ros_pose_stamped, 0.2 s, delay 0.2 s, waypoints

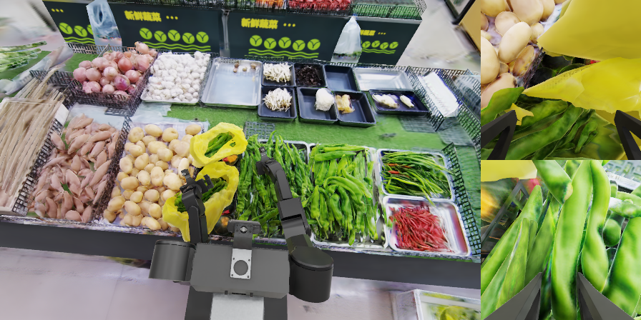R 628 -67 81, 58 34 -74, 48 -87 -2, 34. L 439 224 182, 78 -1 -63, 31 -86 41, 99. Camera -163 5 1327, 54 2 -84, 7 -100 2
right_pose: {position: {x: 0.6283, y: -0.0670, z: 0.0810}, orientation: {x: -0.903, y: -0.229, z: -0.349, w: 0.102}}
right_gripper: {position: 0.0343}
left_pose: {position: {x: 0.4394, y: 0.2239, z: 0.1817}, orientation: {x: 0.871, y: 0.236, z: 0.414, w: 0.121}}
left_gripper: {position: 0.0993}

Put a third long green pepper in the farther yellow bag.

right_pose: {position: {x: 0.6294, y: -0.0698, z: 0.0797}, orientation: {x: -0.904, y: -0.234, z: -0.344, w: 0.095}}
right_gripper: {position: 0.0162}
